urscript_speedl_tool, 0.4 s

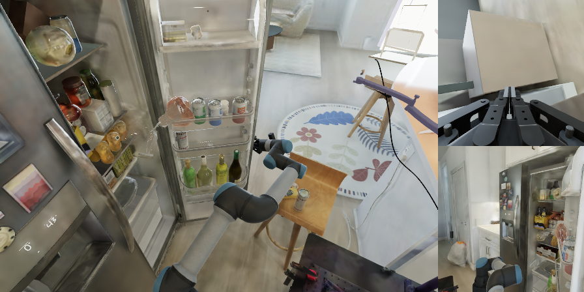R 196 1062 1122, -64 50 58, 38 86 -33, 1. Camera 1797, 0 69 72, 100 0 0

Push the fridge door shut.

speedl(in_tool([-0.013, 0.002, 0.002, 0.00, 0.01, -0.01]), a=5)
rq_move(254)
